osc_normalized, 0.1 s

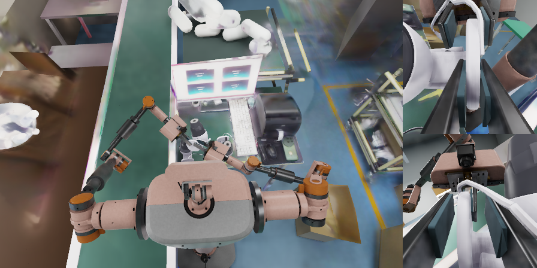R 390 3 267, 52 85 10, 80 -45 -40, 28. L 403 43 252, -59 -68 -44, -81 48 34, 8. Camera -160 -15 1309, 50 0 -87, -5 -100 -3

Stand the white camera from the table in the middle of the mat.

[0.003, -0.001, -0.002, 0.005, 0.004, -0.001, 0.30, 0.000, 0.000, 0.000, 0.000, 0.000, 0.000, 1.00]
